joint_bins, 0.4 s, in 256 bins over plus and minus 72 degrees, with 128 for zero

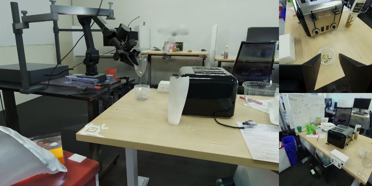R joints -16 77 38 -4 0 -1, 351 -99 193, 71 -20 -68, -26 -97 2, 40. Camera 783 -1137 338, -35 90 -27, 93 36 0

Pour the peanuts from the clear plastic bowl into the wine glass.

120 154 122 157 126 127 101
